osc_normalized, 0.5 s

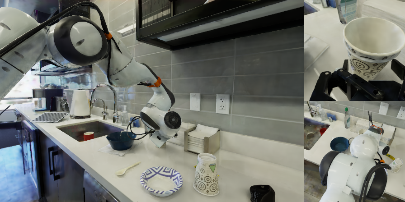R 771 97 60, 59 63 -50, 74 -68 0, 83. Camera 107 -435 359, 73 67 -10, 68 -74 0

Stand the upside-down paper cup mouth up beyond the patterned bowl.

[-0.220, -0.204, 0.101, 0.000, 0.000, 0.000, -1.00]
